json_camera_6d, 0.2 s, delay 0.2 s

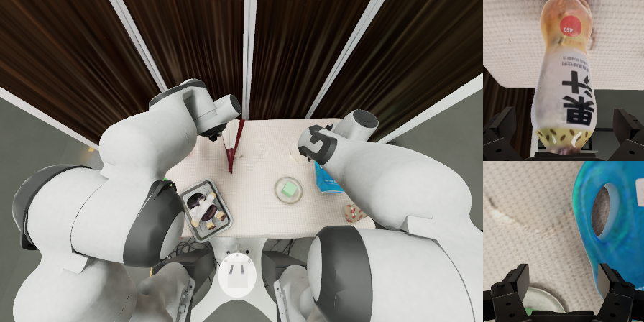R 337 2 793, 0 36 93, 93 35 -13, 60. L -272 -113 802, -77 25 59, 2 93 -37, 85. Camera 861, 1 -38 -92
{"right": {"position": [0.337, 0.002, 0.793], "rotation": [0.379, -0.863, 0.333, 0.926, 0.354, -0.134], "gripper": 0.060}, "left": {"position": [-0.272, -0.113, 0.802], "rotation": [0.637, 0.274, 0.720, 0.018, 0.929, -0.369], "gripper": 0.085}}

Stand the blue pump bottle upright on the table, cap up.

{"right": {"position": [0.378, -0.042, 0.815], "rotation": [0.297, -0.883, 0.365, 0.955, 0.276, -0.110], "gripper": 0.060}, "left": {"position": [-0.231, -0.124, 0.769], "rotation": [0.681, 0.250, 0.688, 0.043, 0.925, -0.379], "gripper": 0.085}}
